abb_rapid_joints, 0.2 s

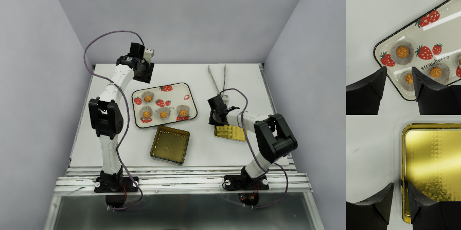R joints 24 95 49 -17 18 32, 322 -195 23, 51 -10 -85, -20 -98 0, 26. L joints -14 120 117 -52 0 4, 496 185 177, 54 -15 -83, -29 -96 -2, 41. Camera -169 45 952, 50 -1 -86, -1 -100 0
T_ROB_R: MoveAbsJ [24.1,94.9,48.8,-17.2,17.7,31.6], vmax, fine, tool0;
T_ROB_R: g_MoveTo 25.6;
T_ROB_L: MoveAbsJ [-13.8,120.0,116.8,-52.4,0.4,3.7], vmax, fine, tool0;
T_ROB_L: g_MoveTo 40.8;

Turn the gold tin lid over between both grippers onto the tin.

T_ROB_R: g_MoveTo 0.0;
T_ROB_L: g_MoveTo 50.1;
